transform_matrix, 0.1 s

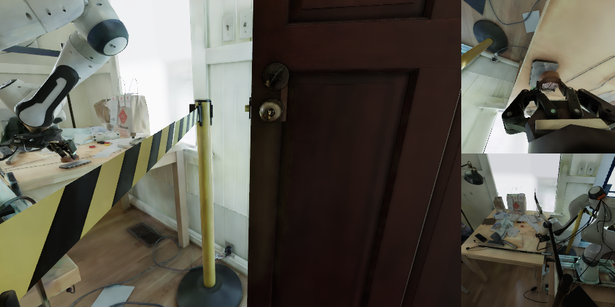R 325 419 41, 44 20 -87, -40 92 1, 53. Camera -12 -705 325, 77 57 -28, 59 -81 -1
matrix: -0.802 -0.402 0.442 0.325 -0.349 0.916 0.200 0.419 -0.485 0.006 -0.874 0.041; gripper: 0.053

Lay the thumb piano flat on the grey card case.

matrix: -0.781 -0.434 0.450 0.327 -0.376 0.901 0.218 0.406 -0.499 0.001 -0.866 0.046; gripper: 0.013
